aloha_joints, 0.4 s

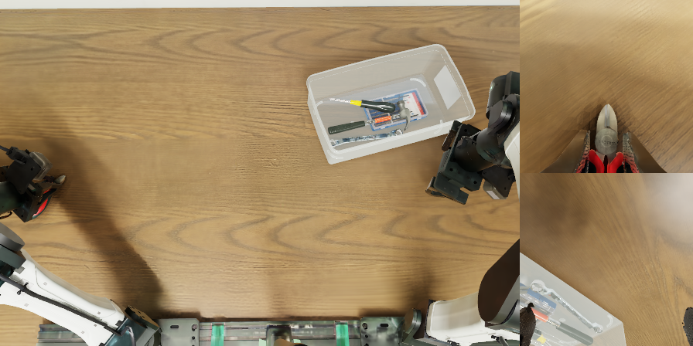R joints -15 94 73 -67 -11 100, 295 -302 126, 8 18 -98, -90 43 1, 93. L joints 52 124 78 -48 42 96, 307 472 18, 48 -45 -75, -67 -74 2, 22. Camera 23 40 904, 33 -1 -95, -1 -100 0
[0.903, 2.160, 1.357, -0.842, 0.726, 1.683, 0.23, -0.269, 1.646, 1.278, -1.165, -0.197, 1.738, 1.00]

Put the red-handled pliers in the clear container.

[0.847, 1.972, 1.269, -0.768, 0.675, 1.630, 0.00, -0.269, 1.646, 1.278, -1.165, -0.197, 1.738, 1.00]
